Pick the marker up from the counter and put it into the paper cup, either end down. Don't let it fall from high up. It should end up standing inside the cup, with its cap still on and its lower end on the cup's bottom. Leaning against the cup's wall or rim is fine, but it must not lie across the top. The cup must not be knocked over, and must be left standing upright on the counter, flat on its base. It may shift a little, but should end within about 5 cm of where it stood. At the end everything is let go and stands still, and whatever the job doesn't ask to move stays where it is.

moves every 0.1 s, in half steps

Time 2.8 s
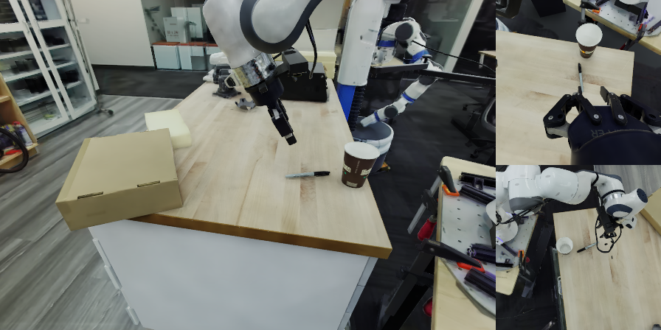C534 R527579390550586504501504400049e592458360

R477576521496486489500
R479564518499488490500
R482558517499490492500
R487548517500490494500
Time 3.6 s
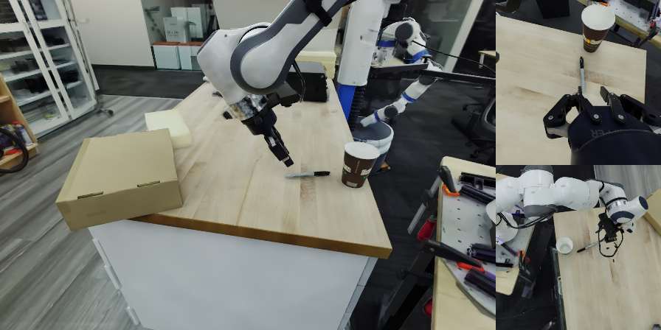C534 R527596391556583504507499400049e584469364

R489520517502494499500
R489518517502494499500
R491518516504492499500
R491518516504492499500
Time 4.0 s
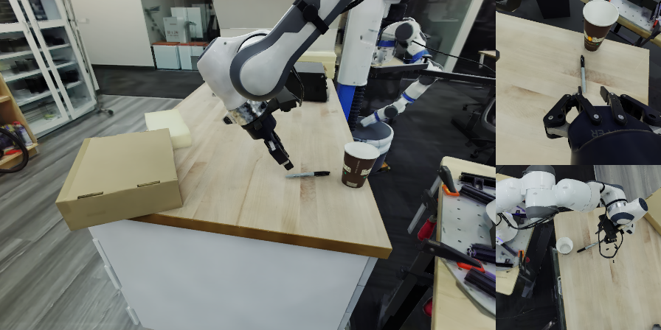C534 R528599391557582504508499400049e583471365

R490512514502494499500
R488508513502494499500
R488502515
R488500515
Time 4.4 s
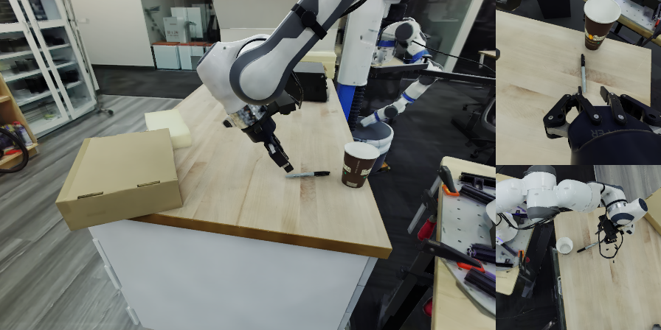C534 R527600391558582504509498400049e582472365

R490498514
R490498514
R491498511
R494500506
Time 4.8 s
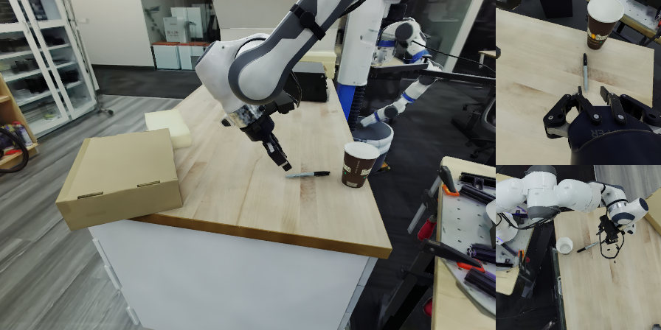C534 R526600393557582506511499401049e581473365

hold
hold
hold
hold
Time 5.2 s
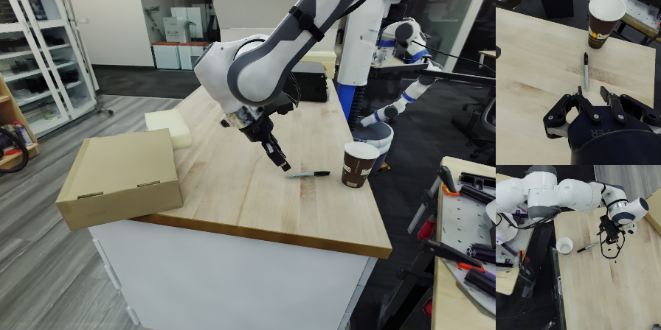C534 R526600393557582506511500401049e581473365

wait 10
R518522502500500500492
R534548505500500500492
R536552507500498500495
R536556507
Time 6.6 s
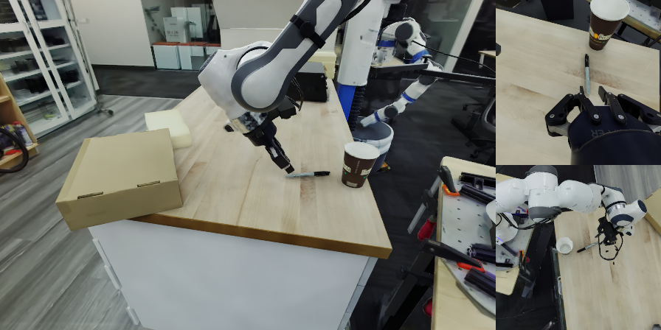C534 R529604394559580507512500401041e580474365

R531552504
R522540503500500506500
R518532502500502506500
R511524501500502506500
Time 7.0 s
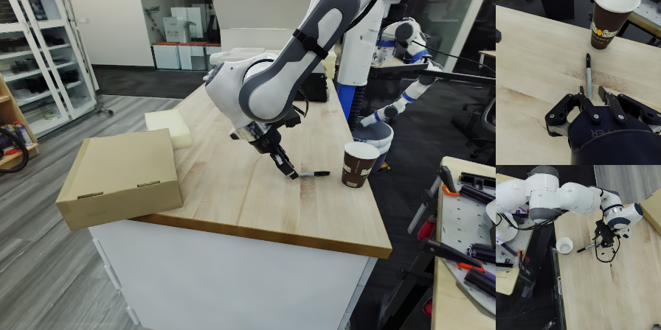C534 R532609394559580507512499401041e580476366

R506520500500502506500
R504520499500502506500
R504520499500500506500
R504520499502502506500
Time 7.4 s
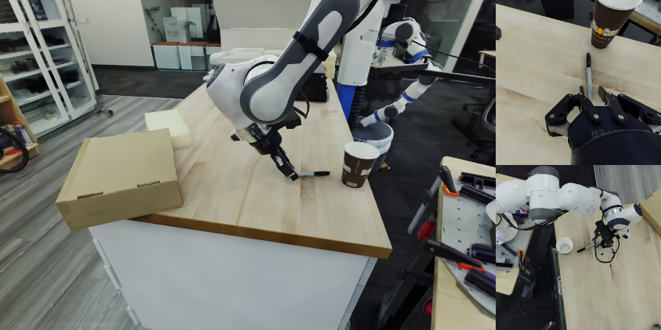C534 R533610394559580507512499401041e580476366

R504520501502502506500
R504518501502502506460
R502516499502502506460
R502514499502502506463
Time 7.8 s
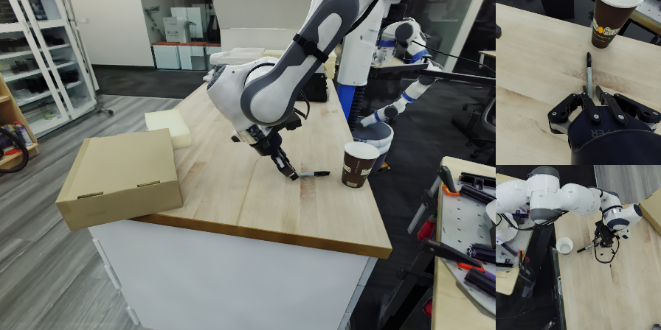C534 R533611395559580507513499401023e580476366

R502512499502502506473
R504510499502502506482
R504506499501502504491
R504506499501502504491
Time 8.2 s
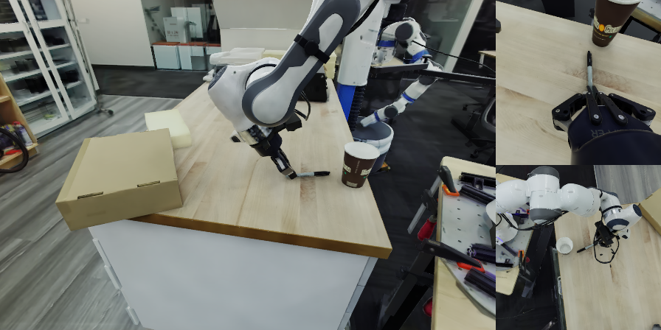C534 R533611395558581507513500401009e580476366

R504506499501502504491
R504506499
R504506499
R504506499
R504506499
R506480498
R506452498499500504491
R506408498496496512491
R507368495492492520491
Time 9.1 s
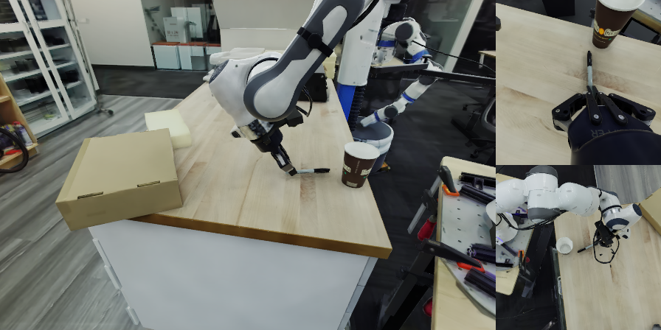C534 R532607396556583508513500401009e583472366

R513338489486488526491
R522326484483486529491
R532326476480484532491
R539332472478482533491
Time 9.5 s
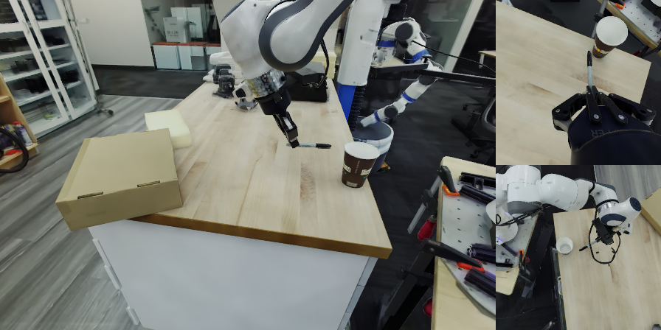C534 R532584397544590506520497402009e597456362

R548340467476480536491
R551346465476478540491
R557360463476476542491
R561372462477476544491
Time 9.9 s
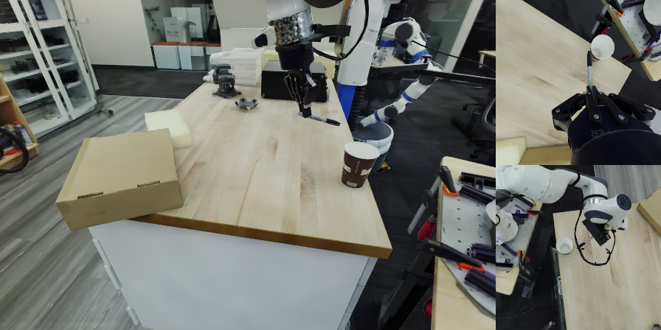C534 R537562395526597499531491405009e616442352

R565392461478476546491
R565408461476474546491
R567430462477474548491
R566444464478474548491
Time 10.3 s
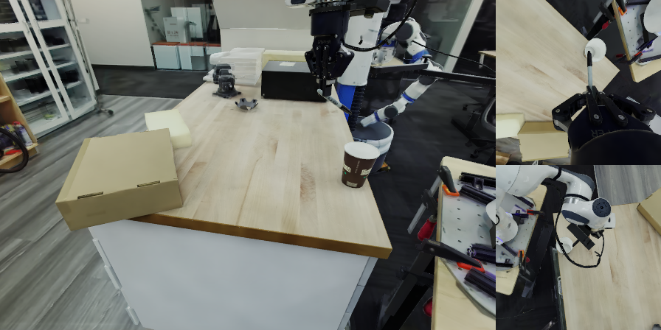C534 R545549391506599489544488411009e634436339

R566464464479474550491
R563474463479474550491
R561490462479476550491
R556498461479476550491
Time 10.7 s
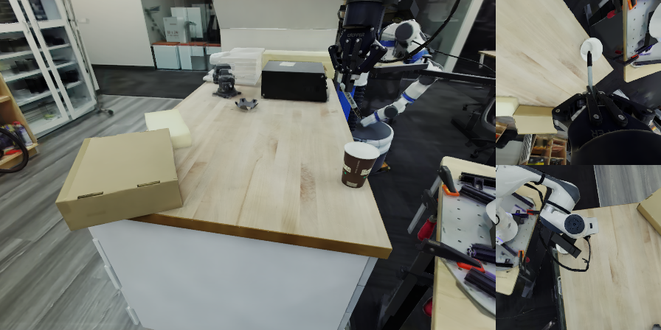C534 R556547388488597478556489418009e647436331

R548508460479476550491
R536512462482478546491
R524512466485480541491
R513510470489484536491
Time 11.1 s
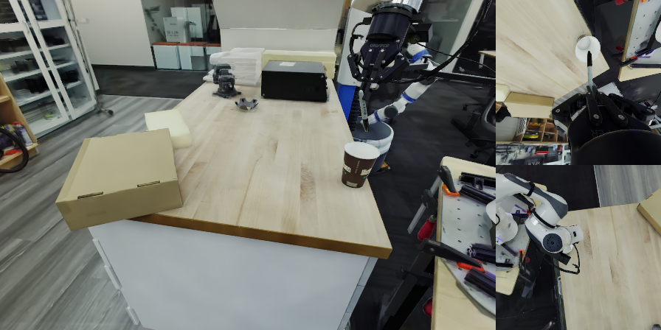C534 R564551385473591467565492425009e655436329

R504506475492486530491
R497502480494488525491
R494498483493490523491
R493496486495492523491
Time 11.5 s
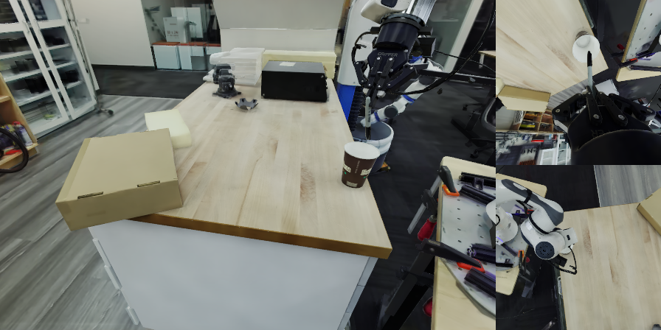C534 R567554383468587463569494428009e656437330

R491496486495492521491
R491496486495492521491
R488494489494494519491
R486490490495496517491
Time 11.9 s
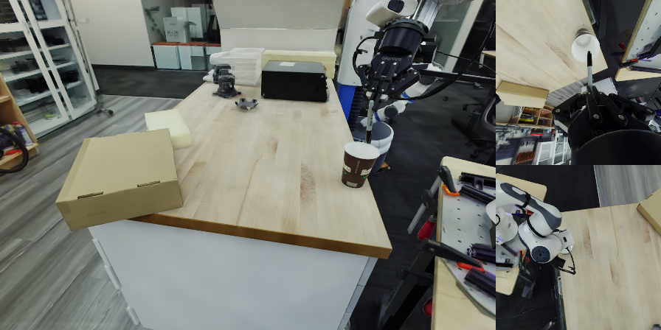C534 R569556382464584460571497430009e657437331

R482488491496498514491
R480486492498498511491
R478484493498498511491
R479484495499498511491
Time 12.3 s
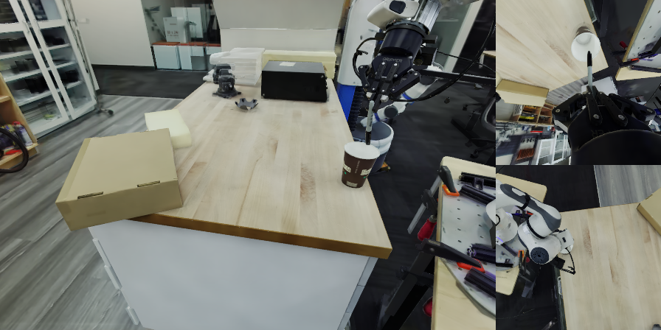C534 R568556381463583459572498430009e658437331

R484486497499498509491
R489488499
R492492501
R496494501
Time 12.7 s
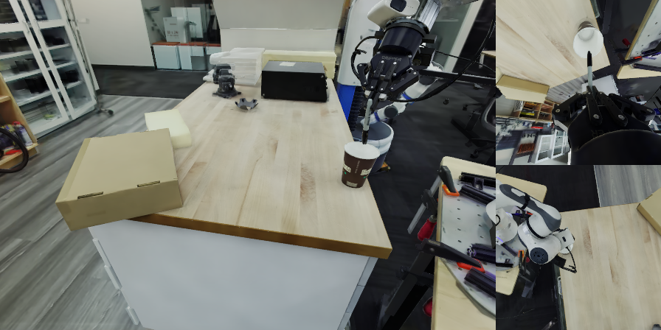C534 R567555381460582458572500431009e658437331

R499496503
hold
hold
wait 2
R501530504
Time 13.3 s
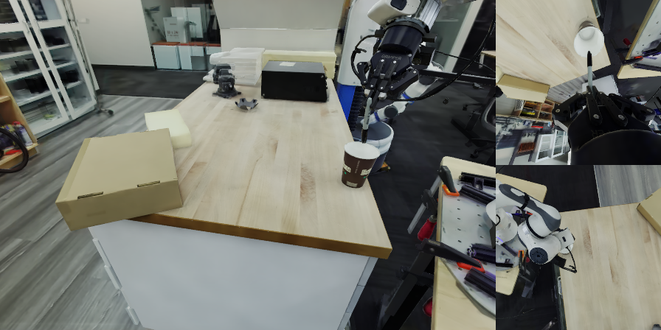C534 R567554381460582459572501431009e658437332

R503560508
R503562508
R507584508
R509596507
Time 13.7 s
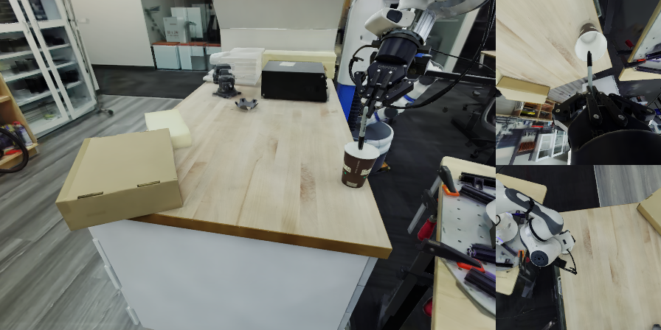C534 R567560382459581458572501431009e655436335

R511602507
R513610508
R516614509
R513588508
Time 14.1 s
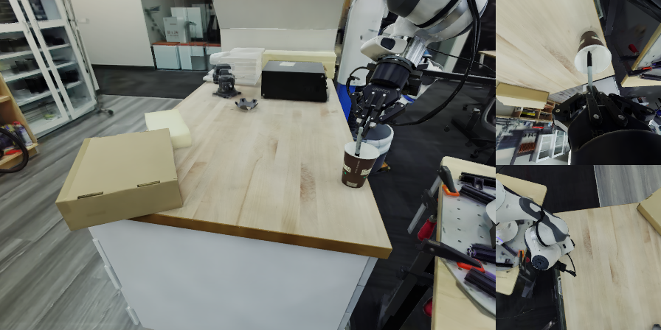C534 R567572383458581458572501430009e644436343

R511572507
R505556509
R501538510
R501530510
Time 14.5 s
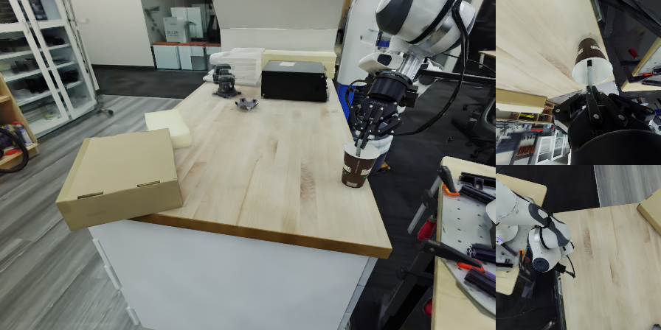C534 R569581383459581458572500431009e637437348

R501520508501500497518
R500516506501500497518
R499512504501500497517
R501512504501500497507
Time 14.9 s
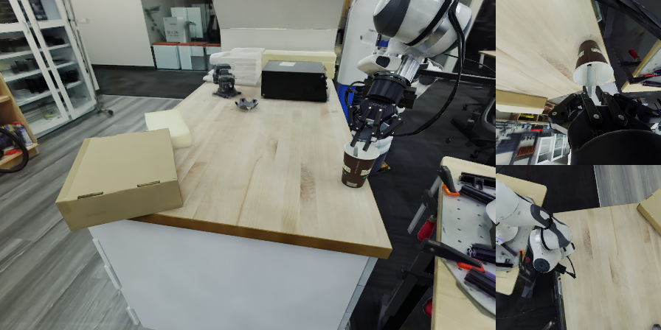C534 R569582384460581458572500431027e635437349

R501512504
R501512504
R501510502
R501508502
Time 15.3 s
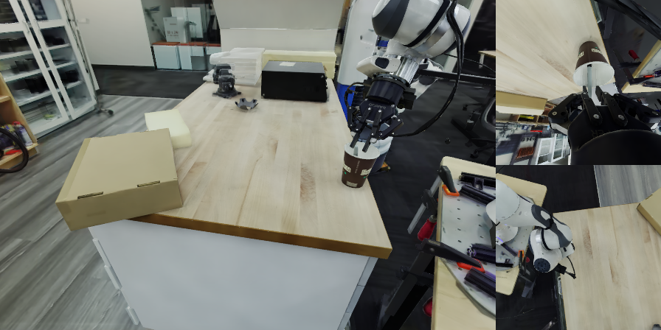C534 R569583384460582458572500431027e634437350

R500504500
hold
hold
R506478506501500502504
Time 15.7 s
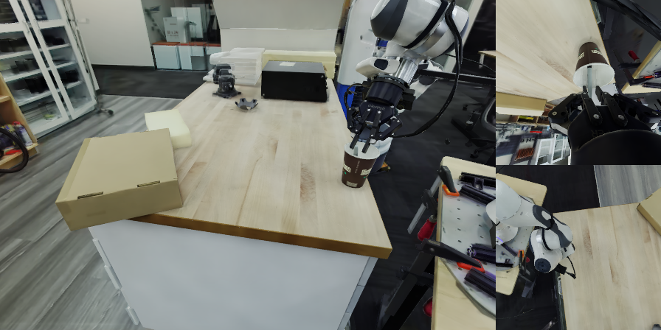C534 R569584384461582458572499431027e634437350

R513458514
R524418521501500502530
R534380526500500500527
R538344523498502501540
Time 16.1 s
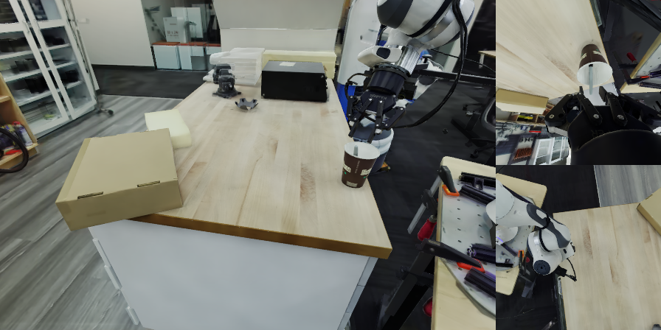C534 R570576389461583459573501432048e640436347

R538322519496502501540
R534364505496504499536
R530414496497504497527
R529462486498502494518
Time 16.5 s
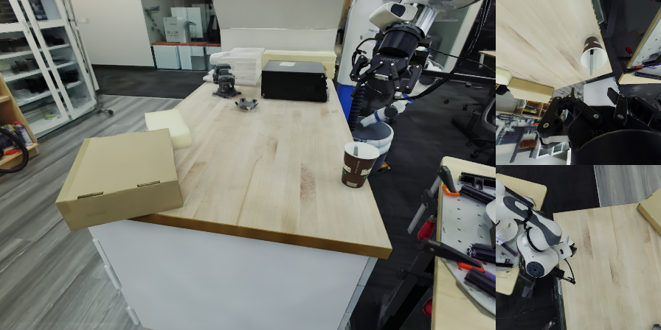C534 R571557393457581460572504431083e654436337

R528490482497500491509
R528502482495500491500
R528502482495500491500
R523500488497502492500
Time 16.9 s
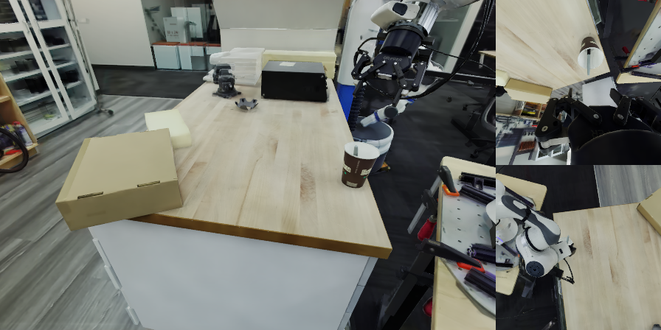C534 R574557391459581459573501431088e655436336

R516496492
R507494495
R501494496
R499496498
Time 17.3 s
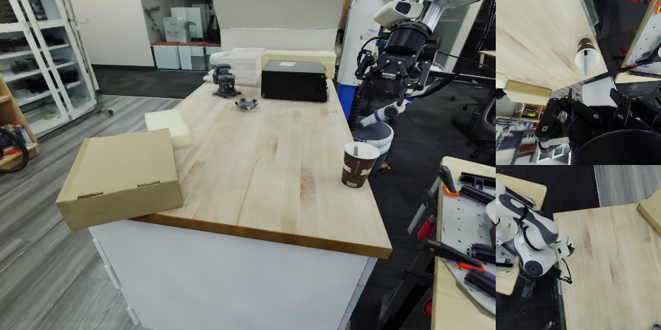C534 R575556391460582459572500431088e656436334

hold
hold
hold
hold
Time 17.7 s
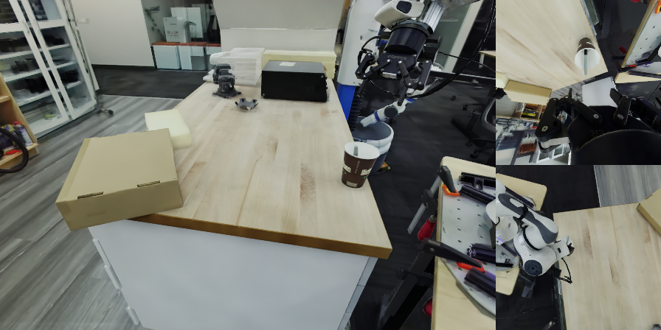C534 R575556390460582459572500431088e657436334

hold
hold
hold
hold
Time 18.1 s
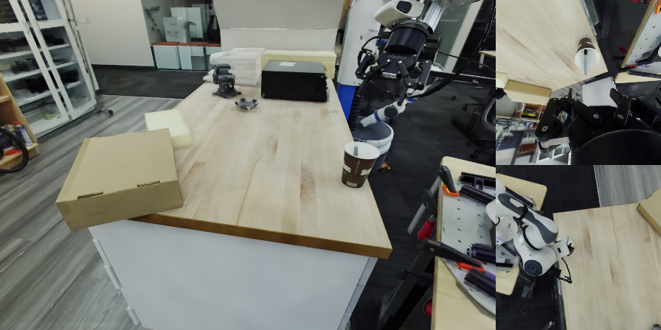C534 R575556390460582459572500431088e657436334

hold
hold
hold
hold
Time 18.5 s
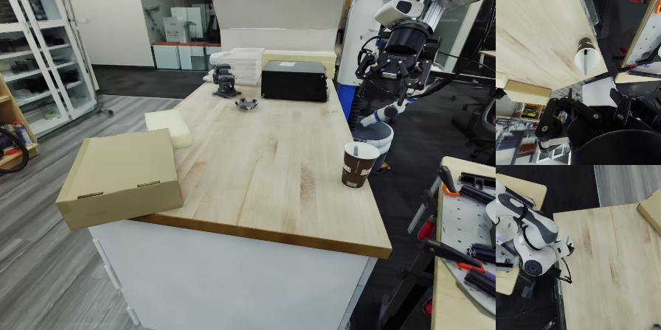C534 R575556390460582459572500431088e657436334

hold
hold
hold
hold
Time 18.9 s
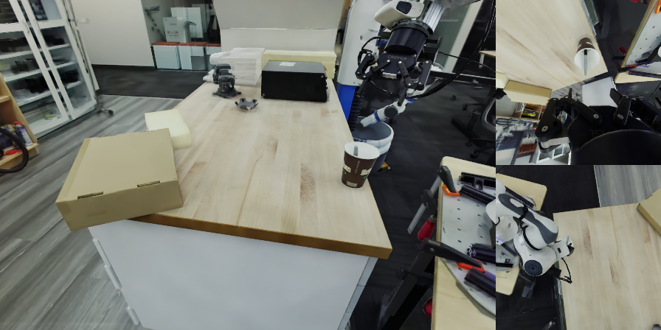C534 R575556390460582459572500431088e657436334

done
